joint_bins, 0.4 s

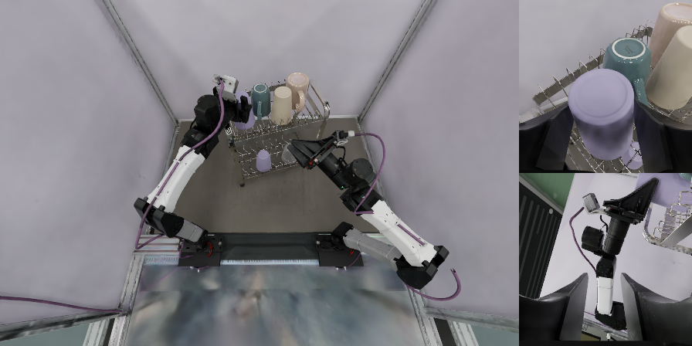R joints 41 44 52 9 -3 83, 206 -79 468, 70 66 28, 27 11 -96, 41. L joints -27 84 95 -14 -1 1, 420 96 441, 90 -44 -7, -44 -90 -2, 69. Camera -167 12 965, 49 3 -87, 0 -100 -3

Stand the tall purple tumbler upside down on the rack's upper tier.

128 128 128 128 128 128 114 129 128 126 129 128 128 239
